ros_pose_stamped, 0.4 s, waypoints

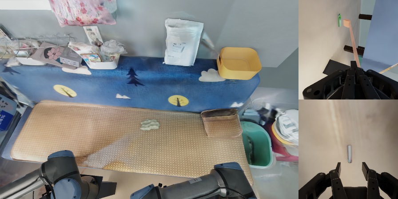R 7 -18 106, 0 0 -100, -98 18 0, 52. L 4 656 185, 61 -72 -32, 35 -11 93, 1. Camera 79 -2 1510, 48 8 -87, 9 -99 -5
right_pose: {position: {x: 0.0065, y: -0.0178, z: 0.1058}, orientation: {x: -0.641, y: 0.768, z: 0.001, w: 0.003}}
right_gripper: {position: 0.0519}
left_pose: {position: {x: 0.0037, y: 0.6555, z: 0.1854}, orientation: {x: 0.731, y: 0.352, z: 0.146, w: 0.566}}
left_gripper: {position: 0.0007}

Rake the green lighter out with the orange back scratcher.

right_pose: {position: {x: 0.0065, y: -0.0176, z: 0.1059}, orientation: {x: -0.641, y: 0.768, z: 0.001, w: 0.003}}
right_gripper: {position: 0.0517}
left_pose: {position: {x: 0.0351, y: 0.6407, z: 0.1486}, orientation: {x: 0.700, y: 0.317, z: 0.199, w: 0.608}}
left_gripper: {position: 0.0001}
